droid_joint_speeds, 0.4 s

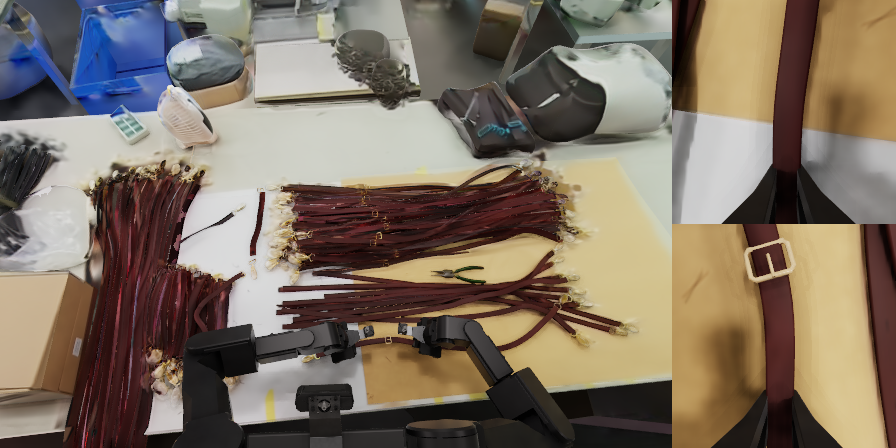R joints -10 49 26 -99 -44 55 65, 297 -254 14, 4 34 -94, 98 -20 -3, 14. L joints 43 -19 -85 101 45 2 -67, 294 -56 15, 6 -35 -93, -98 -20 2, 12. Camera 20 -29 1245, 49 0 -87, -3 -100 -2

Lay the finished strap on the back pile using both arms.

[-0.14, 0.19, 0.03, -0.27, -0.45, -0.18, 0.31, 1.00, 0.15, 0.01, 0.11, 0.27, 0.15, 0.12, -0.28, 1.00]
